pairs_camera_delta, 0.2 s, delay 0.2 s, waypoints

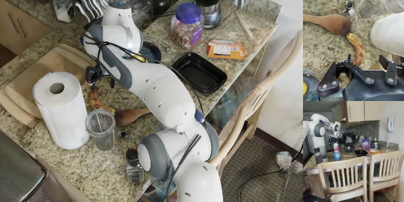R -189 -51 1256, -25 73 63, -85 14 -50, 77. Camera 1124, 0 -57 -82

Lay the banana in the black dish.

position x=-15 y=+3 z=+41 rotation rx=-1.5 ry=+0.5 rz=+5.1 grip=-1
